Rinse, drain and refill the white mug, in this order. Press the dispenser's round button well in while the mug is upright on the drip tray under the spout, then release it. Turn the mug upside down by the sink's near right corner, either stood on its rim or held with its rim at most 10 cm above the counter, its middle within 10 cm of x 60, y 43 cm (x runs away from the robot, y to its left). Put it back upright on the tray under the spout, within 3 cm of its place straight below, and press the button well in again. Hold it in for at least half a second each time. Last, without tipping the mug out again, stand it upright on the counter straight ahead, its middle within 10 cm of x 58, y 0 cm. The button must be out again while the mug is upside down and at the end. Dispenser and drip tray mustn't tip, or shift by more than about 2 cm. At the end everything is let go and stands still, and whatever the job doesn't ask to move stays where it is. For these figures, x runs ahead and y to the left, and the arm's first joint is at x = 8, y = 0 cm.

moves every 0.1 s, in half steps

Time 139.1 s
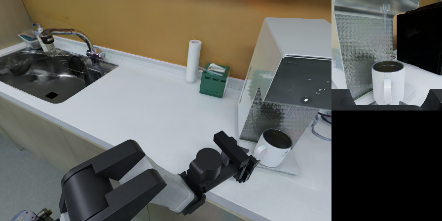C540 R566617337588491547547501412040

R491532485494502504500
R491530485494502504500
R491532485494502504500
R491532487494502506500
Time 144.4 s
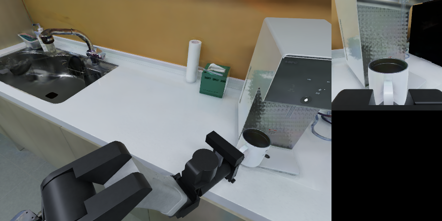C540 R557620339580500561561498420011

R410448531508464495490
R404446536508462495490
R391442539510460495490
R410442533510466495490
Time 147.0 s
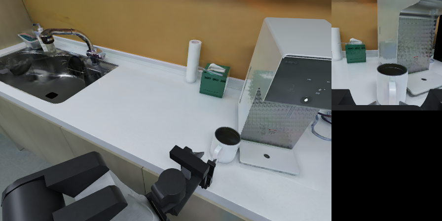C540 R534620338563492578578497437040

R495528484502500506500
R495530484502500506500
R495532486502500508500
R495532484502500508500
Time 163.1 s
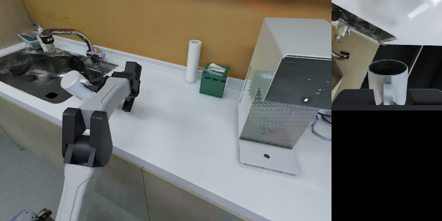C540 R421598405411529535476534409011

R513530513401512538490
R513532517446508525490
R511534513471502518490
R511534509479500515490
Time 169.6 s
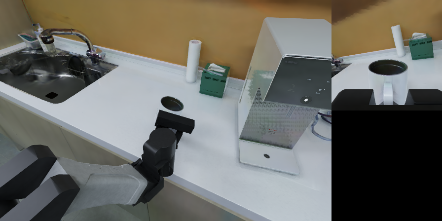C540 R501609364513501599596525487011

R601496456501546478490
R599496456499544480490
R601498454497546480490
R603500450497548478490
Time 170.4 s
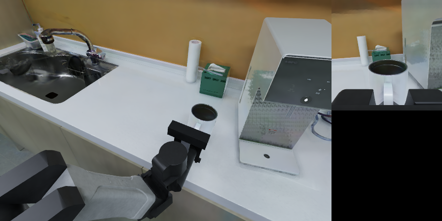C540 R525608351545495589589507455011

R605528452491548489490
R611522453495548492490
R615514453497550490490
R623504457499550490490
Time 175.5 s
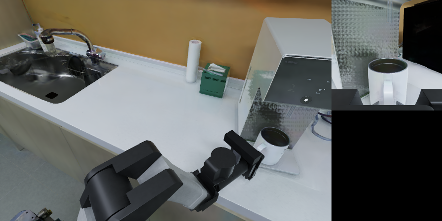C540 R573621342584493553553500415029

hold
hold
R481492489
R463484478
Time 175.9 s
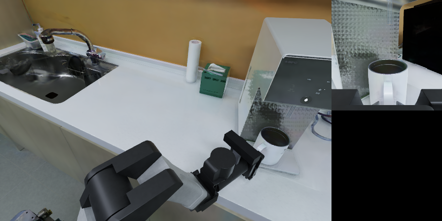C540 R572621341584494553553500415029

R454454463500498502500
R457406457502494498500
R480352461504482494500
R500334466504472494500
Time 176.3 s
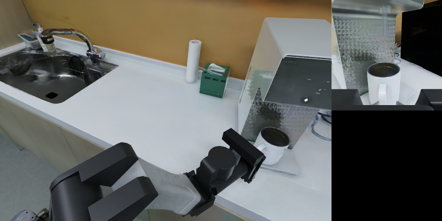C540 R569612334584498555555499416029

R511332477504462496500
R513322491506454494500
R496358504509462491500
R488356507509458491500
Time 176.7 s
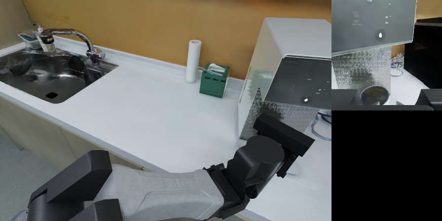C540 R575592329575499566566500425029

R488358503504456498500
R500344506506456496500
R511342509506458492500
R507408522504468498500
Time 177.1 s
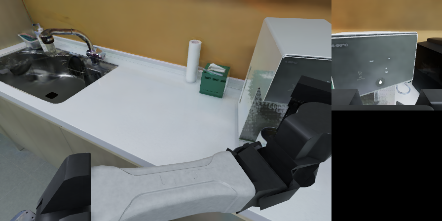C540 R578567329562495578578498438029

R500474530502478504500
R498510528501486510500
R501510524501490510500
R501494522502492506500
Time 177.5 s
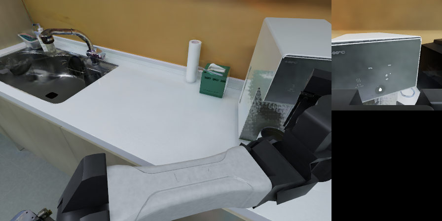C540 R580567331558497581581499441029

R497484524502494502500
R495482524502494502500
R491490521502494504500
R491496517502494504500
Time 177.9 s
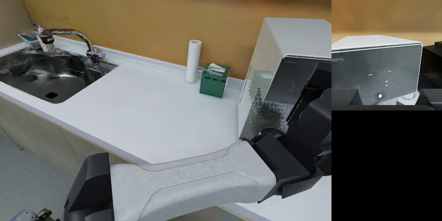C540 R581564332558496581581499442029

R491500515502496504500
R491502513502496504500
R491500513502496504500
R491500515502494504500
R491500511502496504500
R494500508
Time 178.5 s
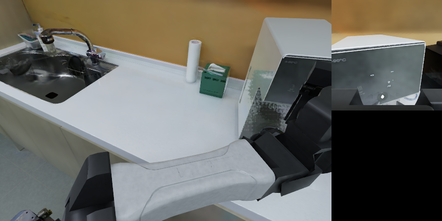C540 R580565334557496582582500443029

R496500504
hold
hold
hold
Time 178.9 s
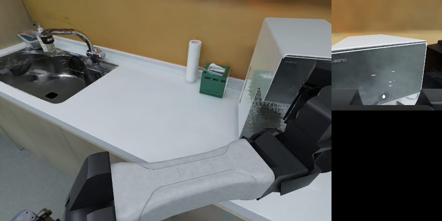C540 R580565334557496582582501443029

R502498506500500500470
R505500510500500500470
R509500515500500498484
R511504517
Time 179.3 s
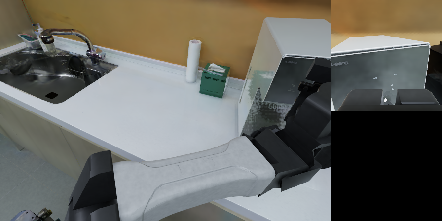C540 R580564336556496583583501444000

R509506509
R507504508
R509500511
R509500513
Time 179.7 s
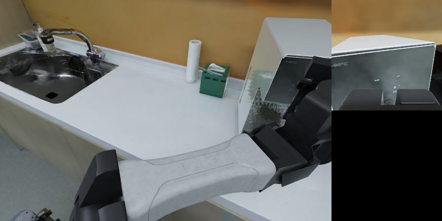C540 R580565338554496584584501446000

R511502513
R509502509
R509502509
R509502509
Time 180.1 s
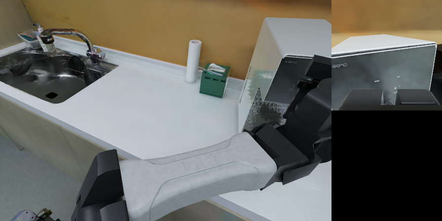C540 R580565339554497584584501446000

R509502509
R509502509
R509502509
R509502509
R509502509
R509502509
R509502509
R493506486500506498540
R476510464498508498540
R458538463496512502532
R446548467496516502511
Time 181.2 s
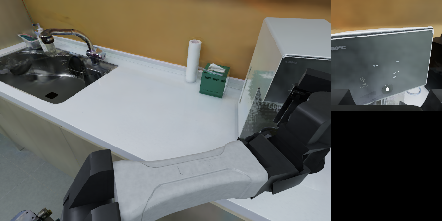C540 R578572336557500582582504443040

R454536471496518498500
R459542479494522496500
R465552486494524496500
R469560486492526498500
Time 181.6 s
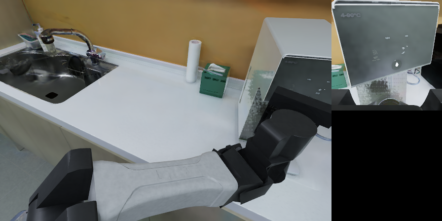C540 R571582336562502578578504438040

R471566484492528498500
R473564480492530498500
R473560480492530498500
R475560480492530498500
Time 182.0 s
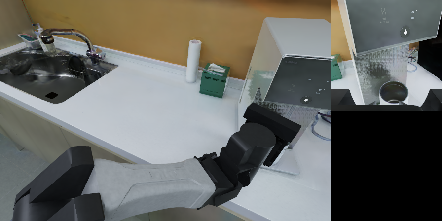C540 R566596337570506572572504430040

R477562479494532498500
R479564477494530498500
R485564475492530500500
R494560474492528500500
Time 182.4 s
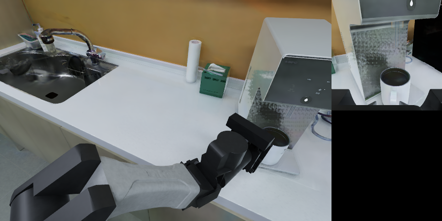C540 R563605338577507564564503423040

R498560474492526500500
R499564476492522502500
R499564476492518505500
R499560478492514505500
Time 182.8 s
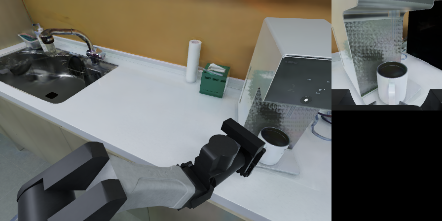C540 R563611337581508558558502419040

R499548478492512504500
R497546482494510502500
R495548484494508502500
R495550484492508504500
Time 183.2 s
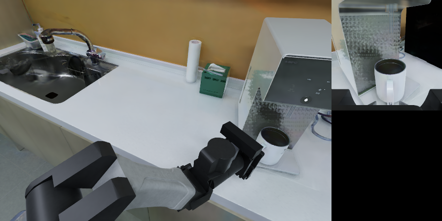C540 R563614337582507556556502417040

R495550484492508505500
R495544484494508504500
R495538484494508502500
R493534482494508504500
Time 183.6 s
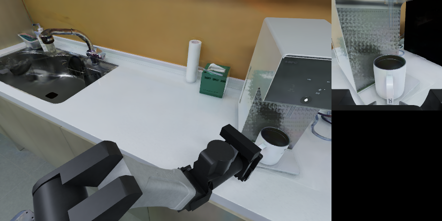C540 R564616337583508555555502417040

R493532482494506504500
R493528482494506502500
R493528482494506502500
R493528484494506504500
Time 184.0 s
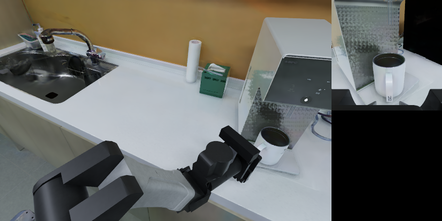C540 R563618336584509554554501416040

R495522486494504502500
R498510492
R498506496
hold
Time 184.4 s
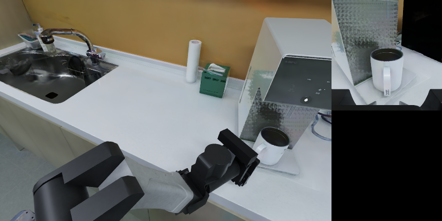C540 R563620335584511553553500415040

hold
hold
R517498511
R531498520
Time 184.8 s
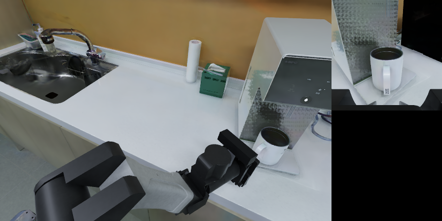C540 R563622335584512553553499415040

R535492524
R538474526
R536466526504500494500
R535466524504500494500
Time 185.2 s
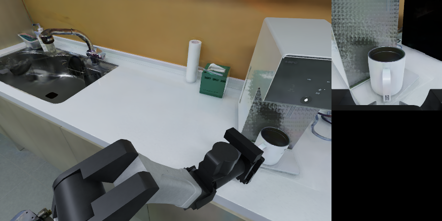C540 R568622338584512553553499415040

R529474522
R527476520
R525476520
R525474520
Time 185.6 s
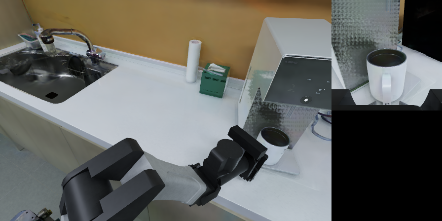C540 R571622339584512552553499415040

R525474520
R521474515
R515476513
R511476511
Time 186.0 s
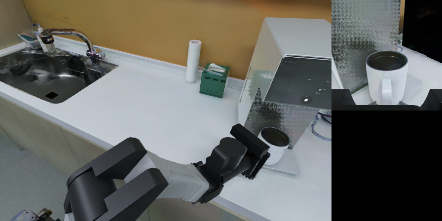C540 R572622340584512552553499415040

R511476509
R511476509
R511476511
R509480509
R504490504
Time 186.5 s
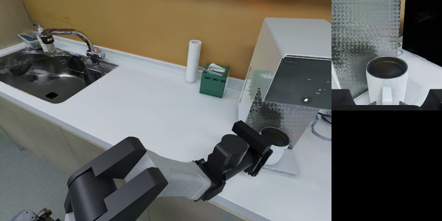C540 R573619341584510553553499415040

hold
hold
hold
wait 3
R500500500500500502460
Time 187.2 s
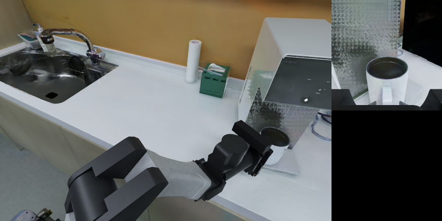C540 R573620341584511553553499415033

R500500500500500502460
R500496502502500500474
R502494500502500498489
R502494500502500498489
R502494502502500498489
R502494500
R502494500
R502494500
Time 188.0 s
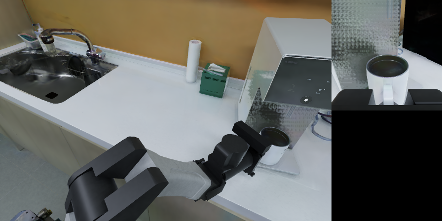C540 R573620341584512553553499415011

R502494500
R496478502
R490462503
R461460510500496500490
R433458516502494498490
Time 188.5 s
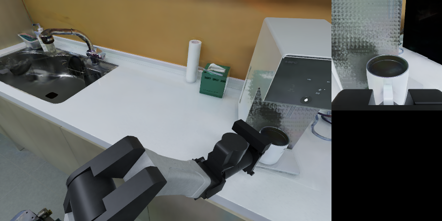C540 R572620342584513553553499415011

R425462515502494498490
R415464515502490496490
R413464509504490494490
R407466506504490494490
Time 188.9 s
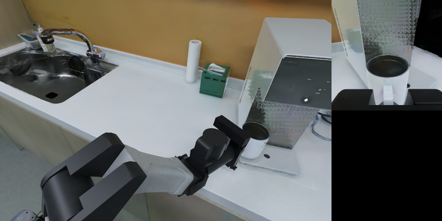C540 R559620347580514558559500419011

R428464504504492494490
R428464506504492494490
R422466503504490494490
R409466506504488494490
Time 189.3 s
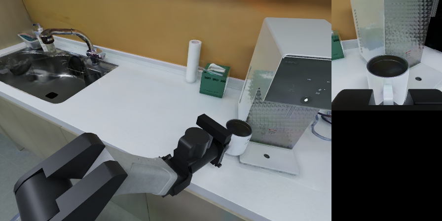C540 R547620350576514563564499423011

R426466505504490494490
R428466506504492494490
R424466503506492494490
R412464505506490494490
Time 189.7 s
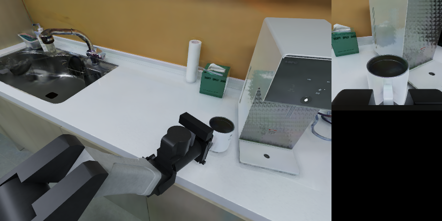C540 R535620353571515569569499428011

R430462502506492494490
R432464502506492494490
R428468500506492494490
R414474503506490494490
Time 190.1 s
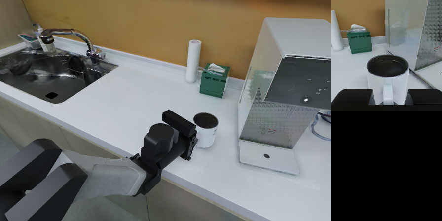C540 R523619356566515574574499433011

R430472502506492494490
R432472500506494494490
R430474498508494495490
R424476499508494496490
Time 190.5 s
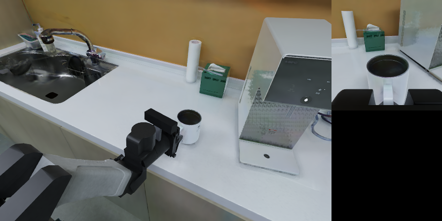C540 R510619360561514578579499439011

R438478498506494496490
R456488493506498496490
R471498488506502496490
R475506486504504498490
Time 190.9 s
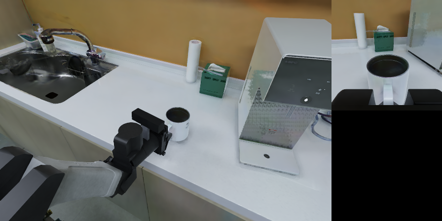C540 R503619362558512581581499442011

R477514487
R481518487500502500490
R489516485
R493522484
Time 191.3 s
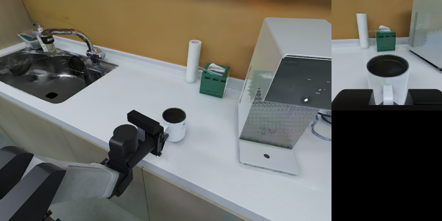C540 R500621362558511581582499442011

R495522486
R495524486
R495528486
R495524486
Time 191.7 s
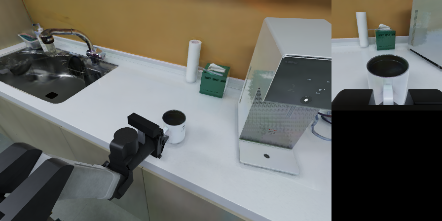C540 R500623362558511581581499442011

R495518486
R495510486
R495506486
R495504486
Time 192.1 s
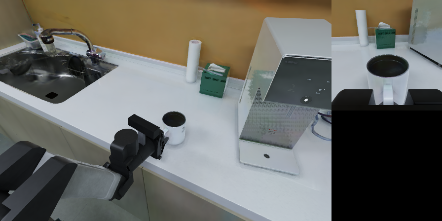C540 R500625362558511581581499442011

R495504486
R497502490
R498494494
R498492496
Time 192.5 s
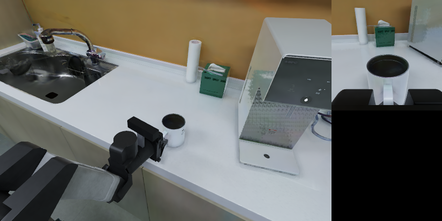C540 R500626361558512580581499441011

R498492496
R500492498
R500492500
R500492500
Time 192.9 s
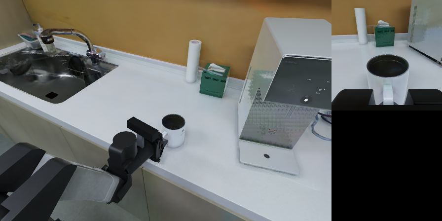C540 R499626360559512580581499441011

R500494500
R500496500
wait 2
R500504500
R500508500
R500508500
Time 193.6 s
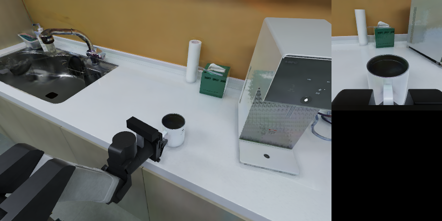C540 R499625360559511580581499441011

R500508502
R500508502
R500508502
R500508502
R500508502
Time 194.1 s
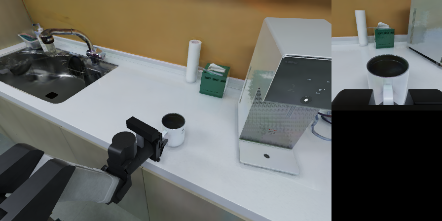C540 R499625360559510580581499441011

R500510502
R500512500
R500512500
R500512500
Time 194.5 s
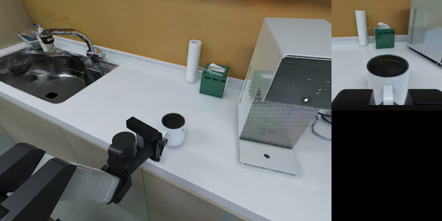C540 R499625360559511580581499441011

R500508500
R500504500
hold
hold
R500502500500500500539
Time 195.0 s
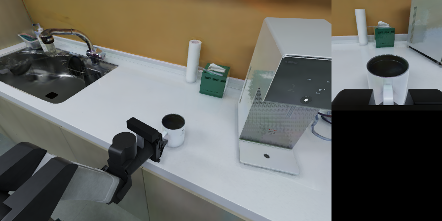C540 R499626360559511580581499441013

R500502500500500500539
R500502500500500500534
R500510498498500502513
R500510498
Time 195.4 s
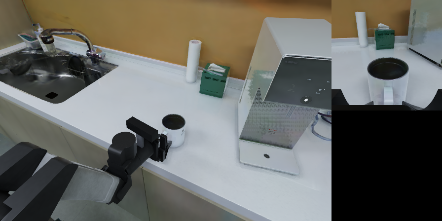C540 R499625361559509581581500441050

R500508498
R500508498
R489504483
R478500469
R469486456
R471460458
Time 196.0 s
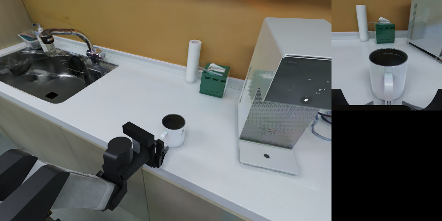C540 R496627356558513580581499442050

R476450464506502496500
R482460473506502498500
R480460469
R476454462
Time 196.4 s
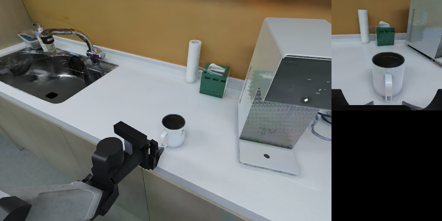C540 R492622351558514580581498442050

R484456473506502498500
R493464488508502496500
R498488494
R498494494
